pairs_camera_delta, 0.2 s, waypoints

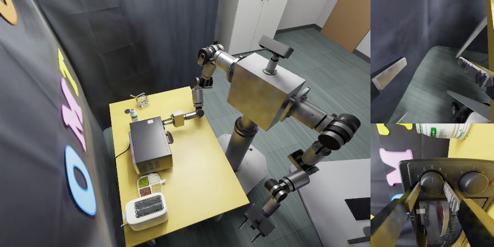R -159 -6 1451, -96 26 -15, 4 60 80, 35. L 343 610 1061, -56 80 22, -64 -58 50, 78. Base. Camera 1283, 0 -62 -79

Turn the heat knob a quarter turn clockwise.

R: position x=+0 y=+0 z=+0 grip=+12 | L: position x=+0 y=+0 z=+0 rotation rx=+0.0 ry=+0.1 rz=+0.1 | base forward=+0 left=+0 turn_left=+0.0
